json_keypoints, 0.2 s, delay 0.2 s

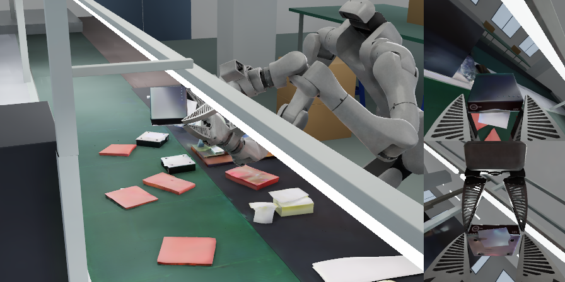R 634 87 356, 72 32 61, -21 -74 63, 110. L 645 109 385, 78 -52 -34, -21 -74 64, 117. Camera 1116 1653 832, -32 -89 -33, -94 34 0
{"right": {"points": [547.5, 49.3, 281.9, 647.9, 135.9, 314.4, 620.4, 38.9, 396.8]}, "left": {"points": [550.9, 171.7, 426.1, 630.2, 58.5, 428.6, 659.1, 160.0, 340.8]}}

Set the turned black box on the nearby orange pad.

{"right": {"points": [547.6, 51.2, 281.6, 647.1, 135.1, 318.4, 620.3, 40.5, 395.1]}, "left": {"points": [548.9, 169.8, 426.2, 632.6, 72.0, 412.9, 653.4, 145.8, 353.8]}}
